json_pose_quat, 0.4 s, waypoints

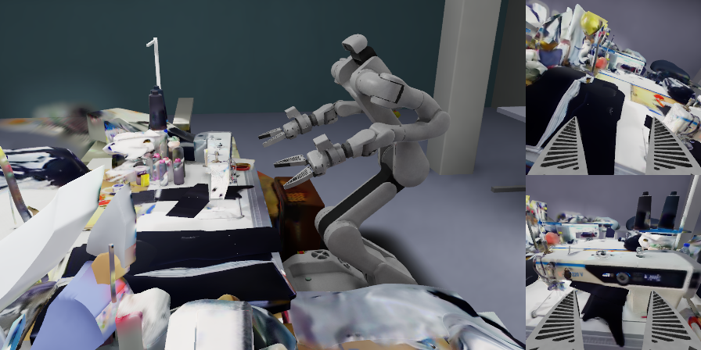R 346 -257 236, 93 0 -36, 0 -100 0, 119. L 362 266 254, 94 -1 -33, 9 -95 29, 119. Base. Camera 689 1852 847, -15 -93 -34, -99 16 0
{"right": {"position": [0.346, -0.257, 0.236], "rotation": [0.001, -0.824, -0.001, -0.567], "gripper": 0.119}, "left": {"position": [0.362, 0.266, 0.254], "rotation": [0.095, 0.807, 0.122, 0.570], "gripper": 0.119}, "base": [0.000, 0.000, 0.000]}

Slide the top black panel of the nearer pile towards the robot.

{"base": [0.018, -0.005, 0.004]}
